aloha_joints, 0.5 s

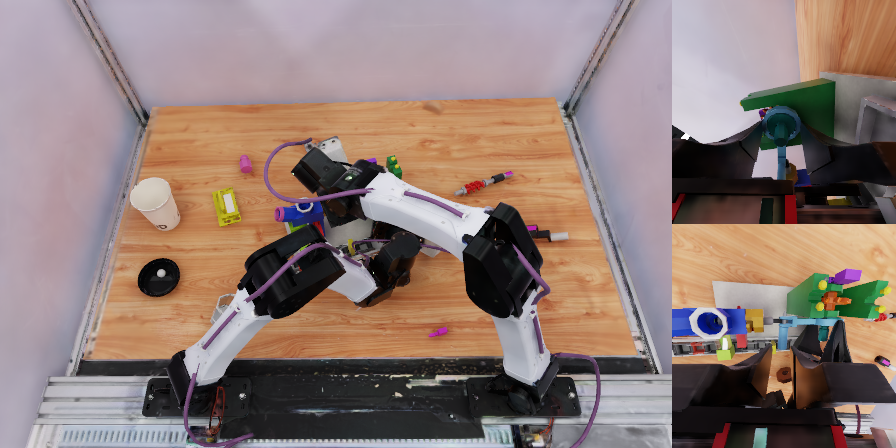R joints 51 117 101 -48 26 23, 344 15 132, 60 3 -80, 30 -94 19, 27. L joints -60 137 72 58 -52 95, 398 -65 93, 99 -12 -9, -6 19 -98, 58. Camera -179 3 955, 51 4 -86, 1 -100 -4
[-1.042, 2.395, 1.264, 1.005, -0.914, 1.651, 0.68, 0.884, 2.038, 1.762, -0.833, 0.462, 0.409, 0.31]

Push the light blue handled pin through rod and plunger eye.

[-1.042, 2.395, 1.264, 1.005, -0.914, 1.651, 0.20, 0.864, 2.047, 1.733, -0.790, 0.440, 0.404, 0.31]
